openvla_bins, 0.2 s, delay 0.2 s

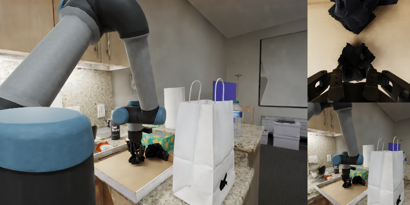R -93 293 778, 2 100 7, 68 4 -73, 36. Camera 386, -2 -100 -8

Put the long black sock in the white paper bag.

128 126 128 128 128 128 0
